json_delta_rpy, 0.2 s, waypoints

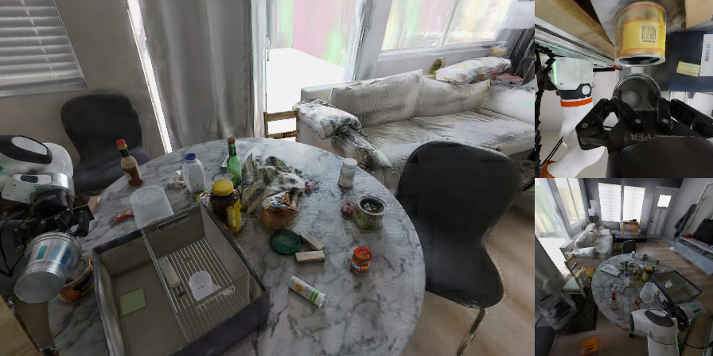R 262 46 127, -43 -87 -24, 89 -45 0, 60. Camera 238 -521 584, 66 47 -59, 58 -82 0

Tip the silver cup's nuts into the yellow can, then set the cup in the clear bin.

{"arm": {"position": {"x": -1.2, "y": 1.1, "z": 11.4}, "rotation": {"roll": 2.6, "pitch": -0.8, "yaw": 1.8}, "grip": 0.69}}
